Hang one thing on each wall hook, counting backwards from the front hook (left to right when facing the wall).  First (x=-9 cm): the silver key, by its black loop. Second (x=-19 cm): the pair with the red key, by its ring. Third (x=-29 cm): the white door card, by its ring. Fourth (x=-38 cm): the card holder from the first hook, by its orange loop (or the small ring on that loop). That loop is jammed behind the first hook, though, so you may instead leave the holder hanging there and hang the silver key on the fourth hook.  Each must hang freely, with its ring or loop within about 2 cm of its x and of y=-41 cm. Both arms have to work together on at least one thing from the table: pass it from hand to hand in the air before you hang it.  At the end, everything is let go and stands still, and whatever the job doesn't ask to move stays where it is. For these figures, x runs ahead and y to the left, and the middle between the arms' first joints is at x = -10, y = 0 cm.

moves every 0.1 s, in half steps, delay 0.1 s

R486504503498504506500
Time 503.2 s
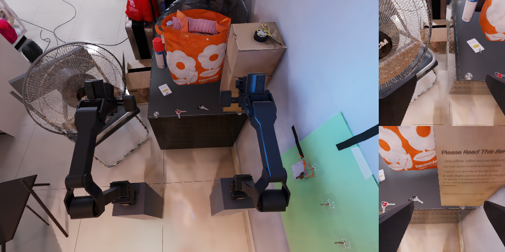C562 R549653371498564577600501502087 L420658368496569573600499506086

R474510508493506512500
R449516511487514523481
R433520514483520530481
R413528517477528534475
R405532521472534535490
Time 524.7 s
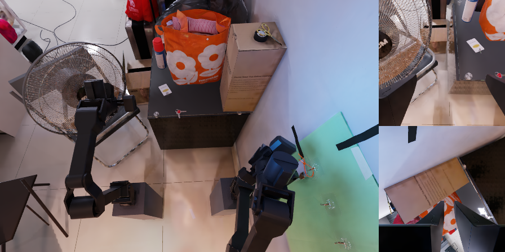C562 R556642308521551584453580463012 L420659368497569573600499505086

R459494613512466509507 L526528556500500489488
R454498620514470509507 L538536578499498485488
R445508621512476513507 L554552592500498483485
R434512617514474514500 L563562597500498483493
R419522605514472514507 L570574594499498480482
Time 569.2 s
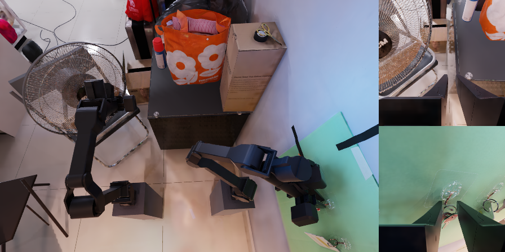C562 R590639263585532458468467411016 L420659368496569572600499506010

R500500500500500500510
R500500500500500500505
hold
R500500500500500500505
hold
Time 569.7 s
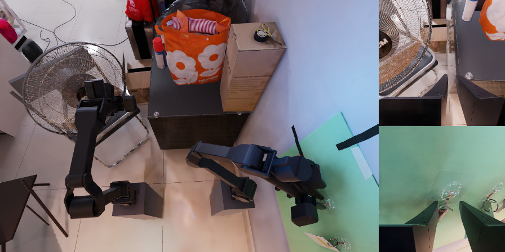C562 R590639263585531458468467411026 L420659368496569572600499506010

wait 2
R497498501
R495498502
R487494506
R480494508
R469492514
R462490518
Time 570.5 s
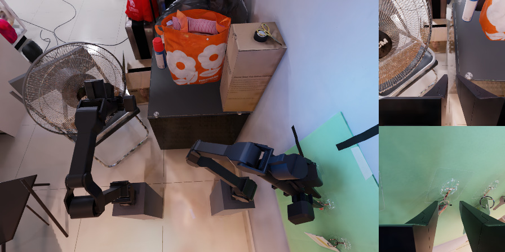C562 R587638264585531458468467411026 L420659368496569572600499506010

R454492522
R449492522
R465494519
R479496511
R492500504
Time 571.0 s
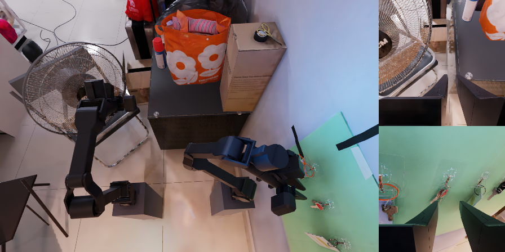C562 R577636269585531458468467411026 L420659368496569572600499506010

hold
hold
hold
hold
hold
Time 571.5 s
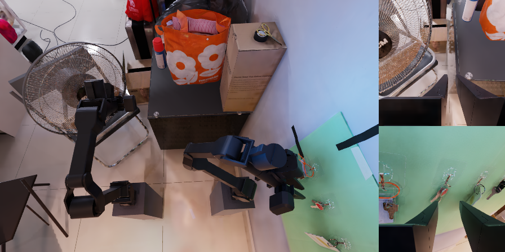C562 R576636269585531458468467411026 L420659368496569572600499506010

hold
hold
hold
hold
hold
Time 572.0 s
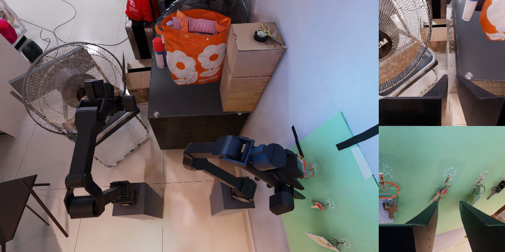C562 R576636269585531458468467411026 L420659368496569572600499506010

hold
hold
hold
hold
hold
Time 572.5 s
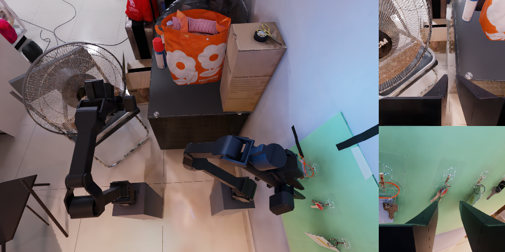C562 R576636269585531458468467411026 L420659368496569572600499506010

done
